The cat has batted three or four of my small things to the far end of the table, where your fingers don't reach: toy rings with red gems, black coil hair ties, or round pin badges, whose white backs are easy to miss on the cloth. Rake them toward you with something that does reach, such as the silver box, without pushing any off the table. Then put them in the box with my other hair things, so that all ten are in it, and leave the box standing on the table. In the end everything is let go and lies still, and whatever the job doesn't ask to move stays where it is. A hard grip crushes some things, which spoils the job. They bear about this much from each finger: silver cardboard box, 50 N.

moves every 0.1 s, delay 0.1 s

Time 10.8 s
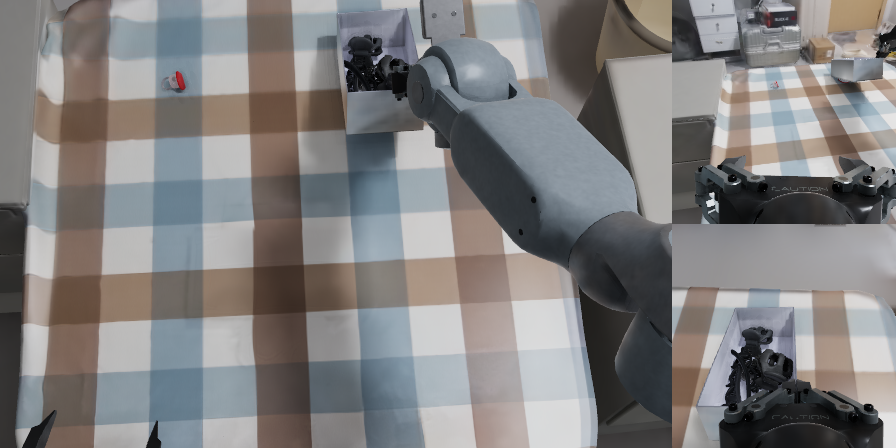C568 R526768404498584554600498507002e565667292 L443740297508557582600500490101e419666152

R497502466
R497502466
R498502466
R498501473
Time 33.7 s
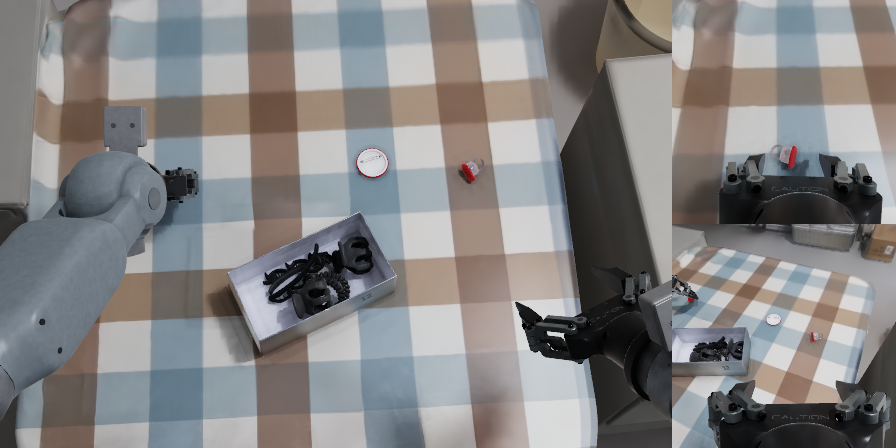C568 R555737328472574561591500541089e633629236 L443789382500588547600498504062e418679271

L495507503500500501460
L498502501500500500460
L499500500500500500460
L499500500500500500468
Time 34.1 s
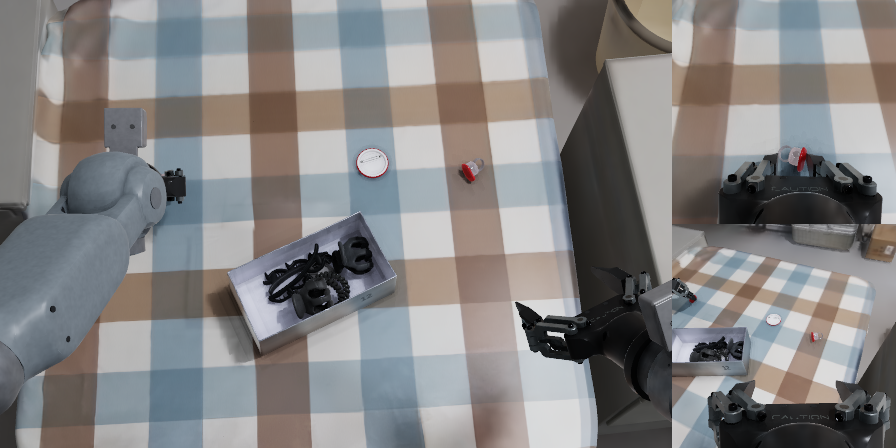C568 R555737328472574561591500541089e633629236 L442791383499588547600499504031e420678274

L499499501500500500470
L499499501501500500470
L499500501501500500470
L500493499
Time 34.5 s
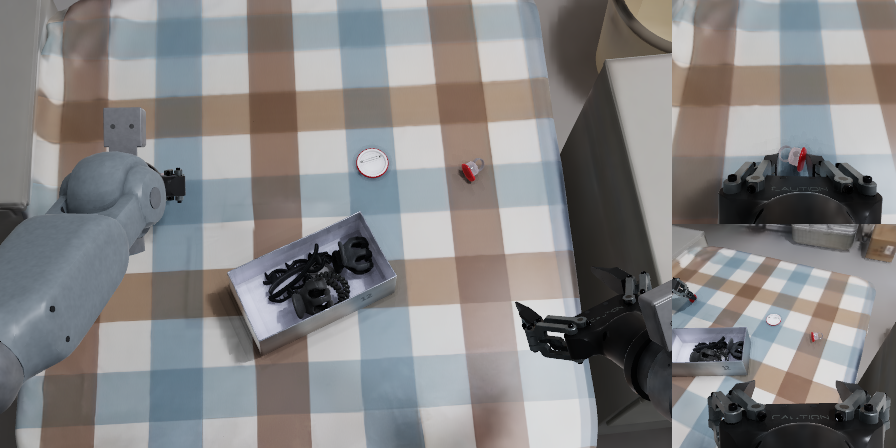C568 R555737328472574561591500541089e633629236 L441791383499588547600499504031e419678273

L501486498
L502469497
L504456497
L507455498e470489492
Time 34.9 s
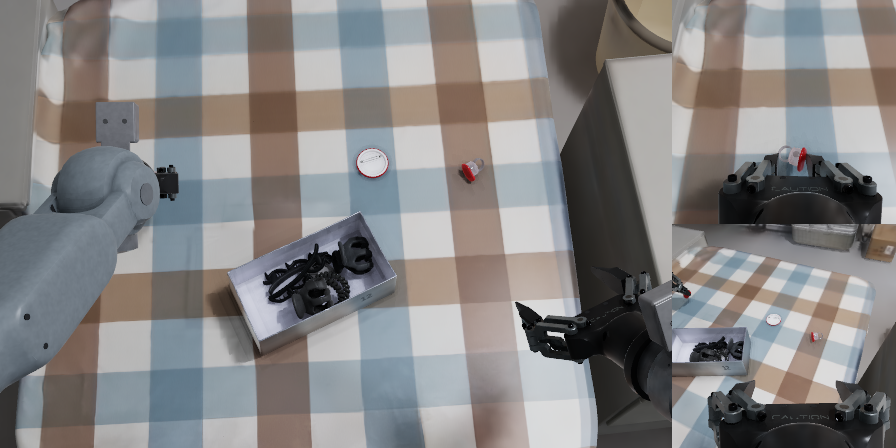C568 R555737328472574561591500541089e633629236 L439781381498589546600500505031e412677270

L509459497e474487496
L505477498
L504492500
L503499499
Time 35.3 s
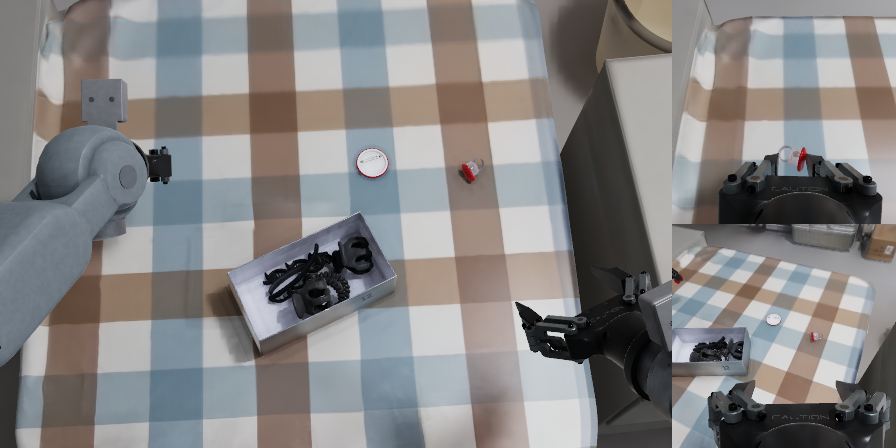C568 R555737328472574561591500541089e633629236 L441771380499588547600499504031e404674268

L502500499
hold
hold
hold
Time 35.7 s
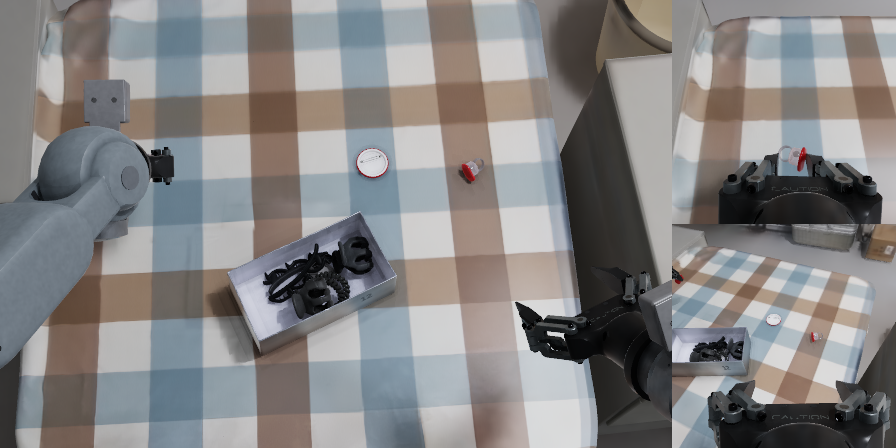C568 R555737328472574561591500541089e633629236 L441771380499588547600499504031e403674268

hold
L505500495500504500490
L510499490500509500490
L519499479499517500490
L527499471500523500490e474479498
L531498467500526500490e473474501
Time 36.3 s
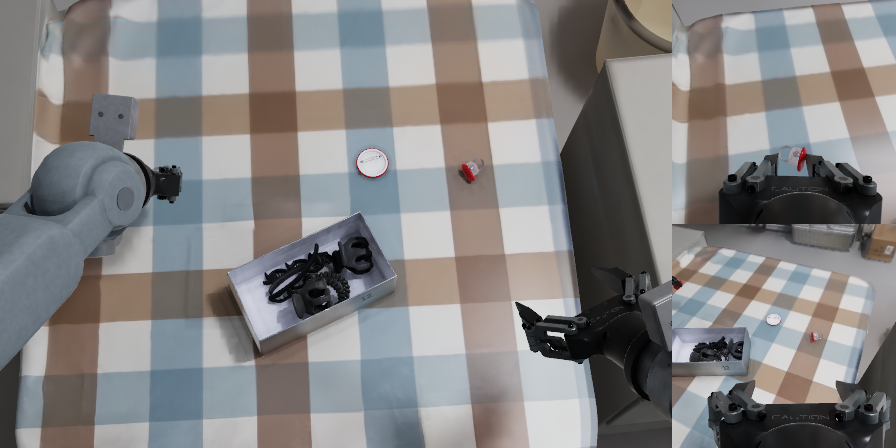C568 R555737328472574561591500541089e633629236 L448771372510588546598498482031e398671266

L531498467500527501490
L532498467500527501490
L532498466500527500490
L531497467500526500490e489477509
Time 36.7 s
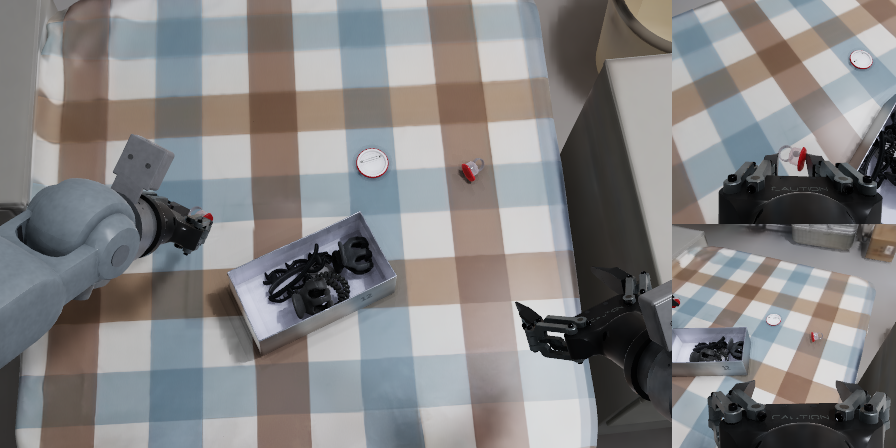C568 R555737328472574561591500541089e633629236 L461771357526588538584499445031e391662268

L530498466500526500490e493477513
L531498466500527500490
L529500466500527500490
L524509473500522500490
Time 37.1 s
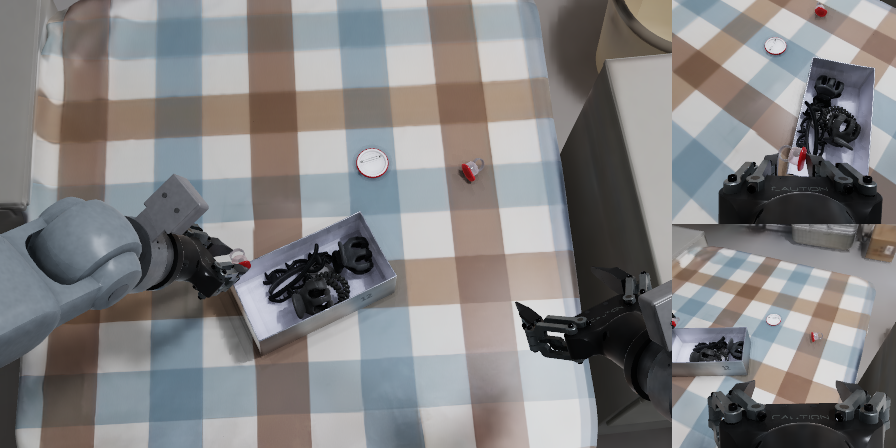C568 R555737328472574561591500541089e633629236 L472770343539588526557499418031e389656272

L520518479500516500490
L510524489500508500490
L500525499
L496515502
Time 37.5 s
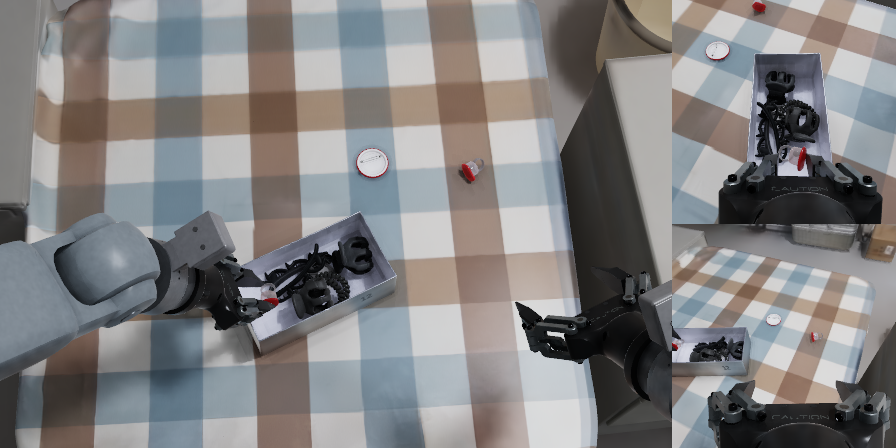C568 R555737328472574561591500541089e633629236 L478778337543588520544498410031e392656274

L497505502
L500500503500500500514
L500499503500500500511
L500499503501500500509
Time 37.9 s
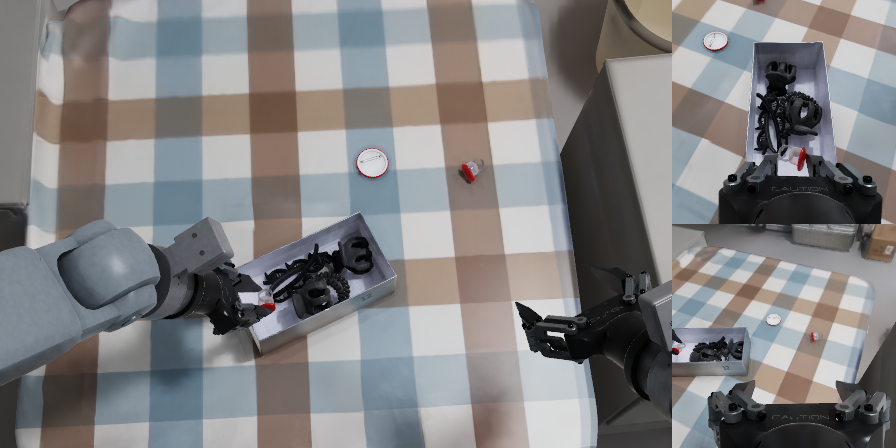C568 R555737328472574561591500541089e633629236 L477780337543588519544498410039e393658274

L500499502
hold
hold
hold
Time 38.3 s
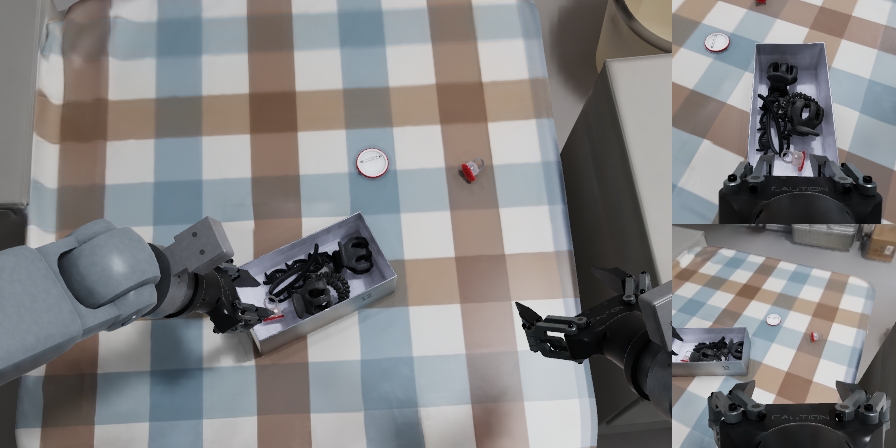C568 R555737328472574561591500541089e633629236 L477780338543588520544499410040e393657274

L500492500
L500484500
L501479502
L502479501
L502488500e497490503
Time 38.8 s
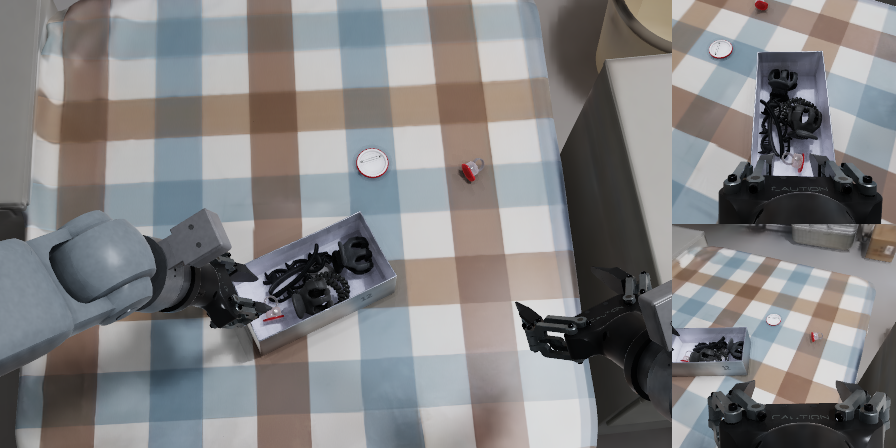C568 R555737328472574561591500541089e633629236 L477773338543588520544499410040e391655274

L501496500e500494504
hold
L501501498
hold
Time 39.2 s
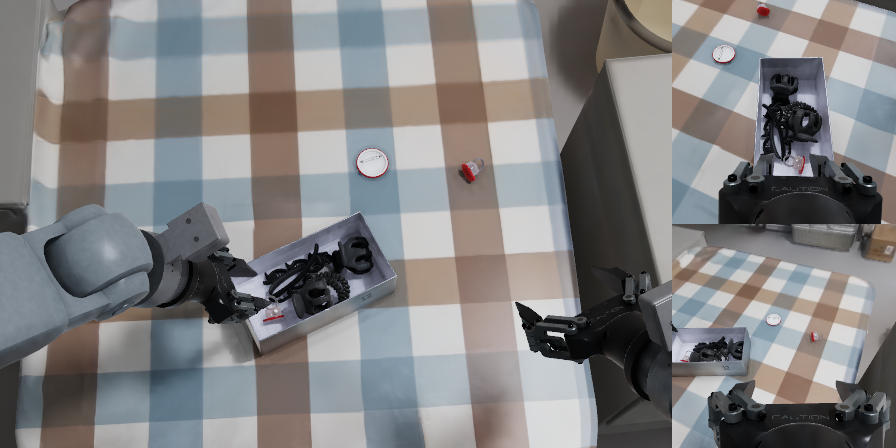C568 R555737328472574561591500541089e633630236 L477772338543588520544499410040e390653275

hold
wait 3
R495506507499501499500 L492495497501497500540
R489512515498502499500 L485489494501493499540
R476523531497504500500 L468478486503485497539
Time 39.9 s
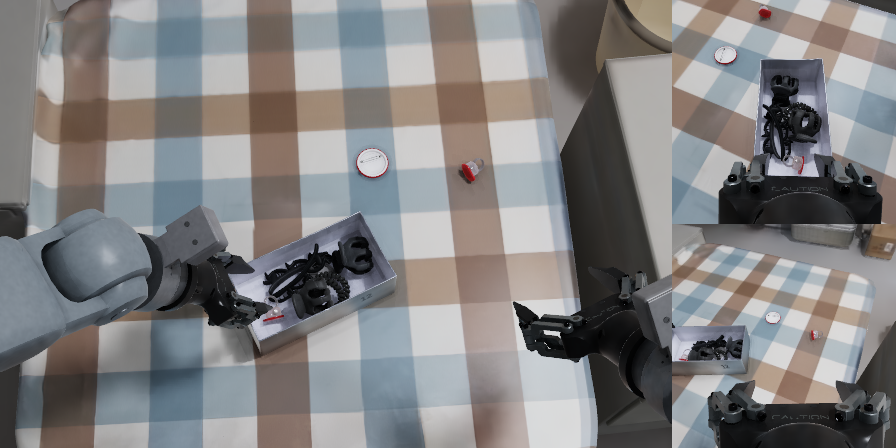C568 R552740330473575560592500540089e630636240 L474770337542588523548500412070e385651269

R471532543497505499500 L457468482505480495520
R465535549496505499500 L451463475505478495509
R468537551496506498500 L454460476505478495500
R468536552496506498500e451551538 L456459477506478494500
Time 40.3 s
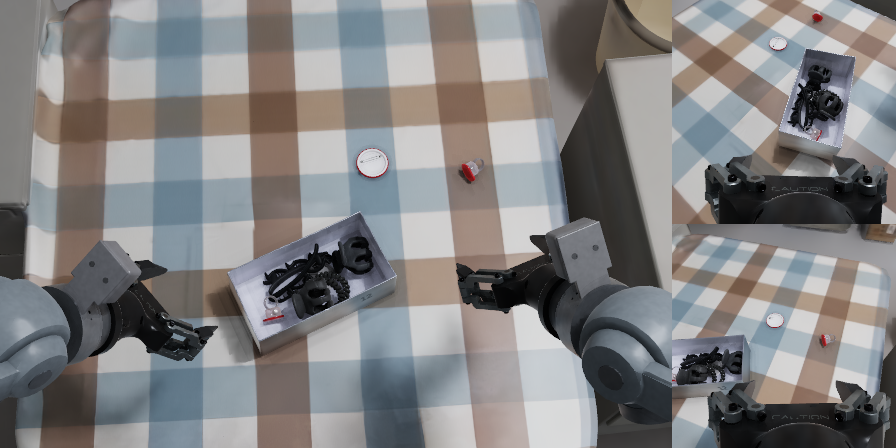C568 R538754348478579557594501534089e618656253 L454757330537583542574502432090e370644250

R468538550496506498500 L453460477506478494500
R470538551496507498500 L453462476505478495500
R470539550495507497500 L454463479505478495500
R471539550495506497500 L468472484504485496500
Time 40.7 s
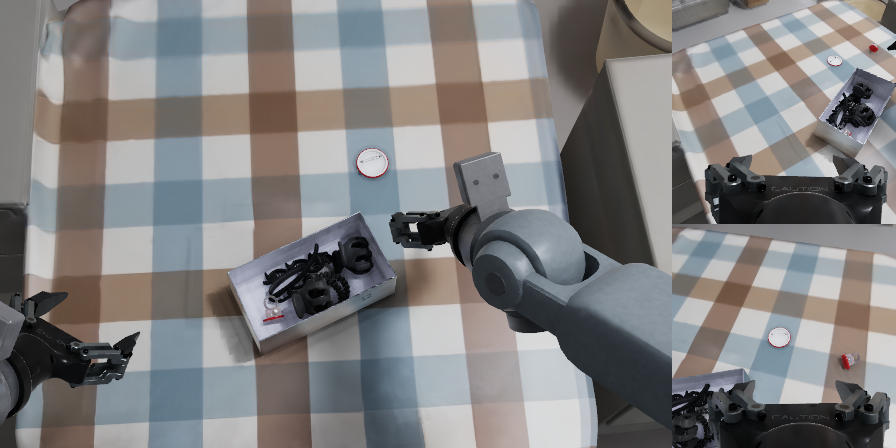C568 R523769367484583553596501526089e595671269 L433742321526576559592500461090e361632230

R472539548495506497500 L479482489503491498500
R482531537496505497500 L491491496501495499500
R490524527497504497500 L497497498
R500513514499503498500e478494515
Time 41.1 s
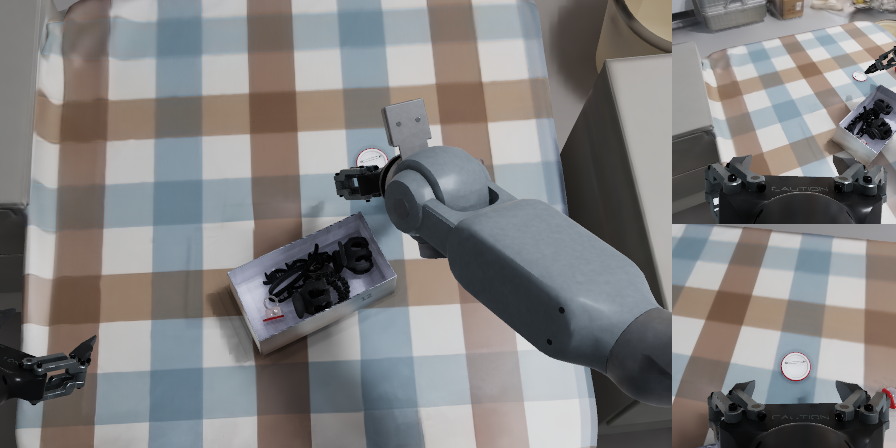C568 R512781382489586549598500521089e573676281 L428737318522575563595498469090e359626223

R503505505e494495508
R505501502 L499499501
R504501501 L499499501
R502500501
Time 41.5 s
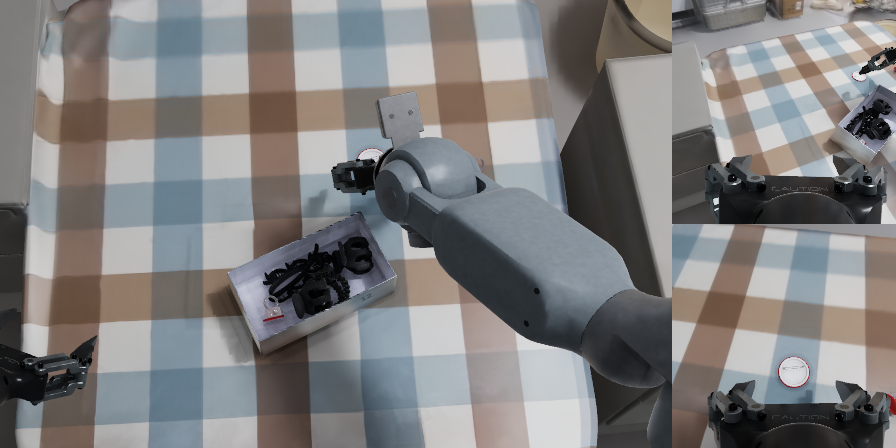C568 R512782383490586549598500520089e568675284 L428737318522575563595498469090e359626223

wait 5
R499509504
R497517509
R495522510
R496521511
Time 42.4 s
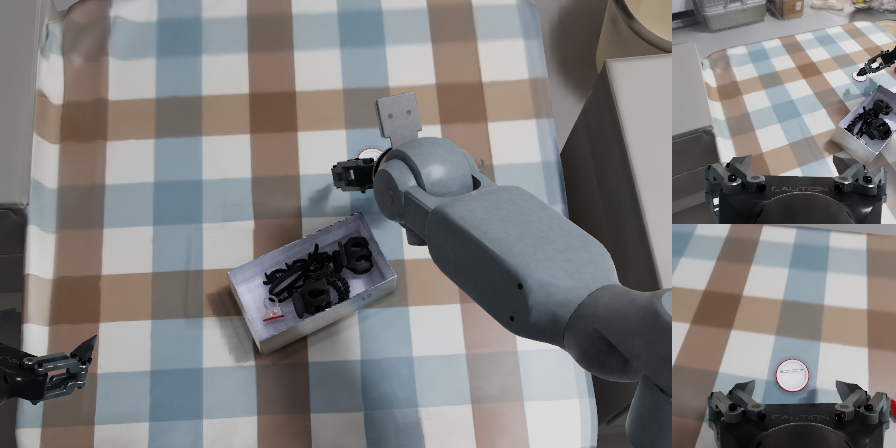C568 R511787386490586550598500520089e562675286 L428737318522575563595498469090e359626223

R500517508
R502513506
R502507503499500500460
R501502501499500500460
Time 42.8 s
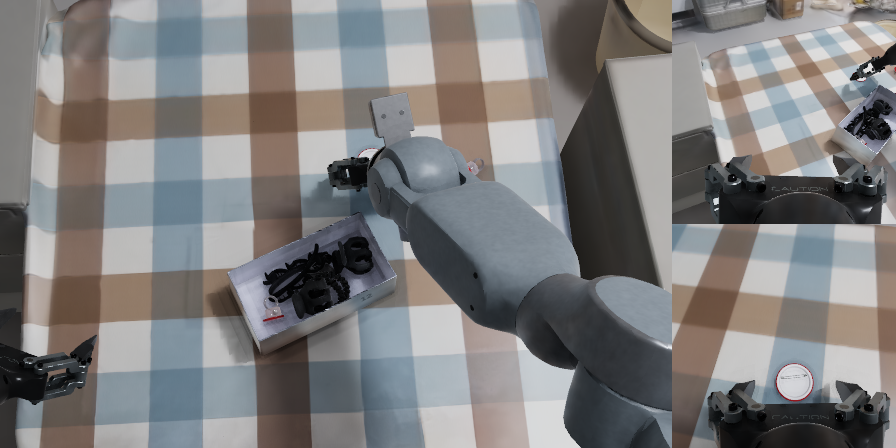C568 R511792389491586549598499520080e553675288 L428737318522575563595498469090e359626223

R499500500500500500460
R497500499500500500460
R497501499500500500460
R496501498500499501464
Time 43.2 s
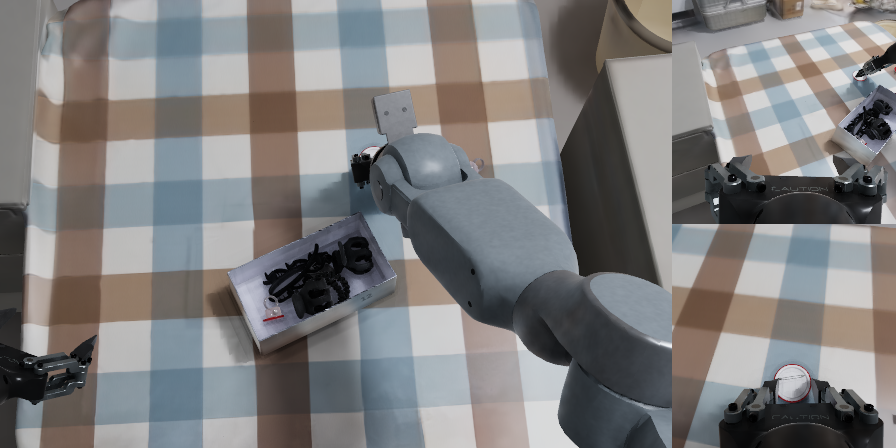C568 R512792390491586550598499519021e552674288 L428737318522575563595498469090e359626223

R497501498500499501479
R500501498500500500494
hold
hold
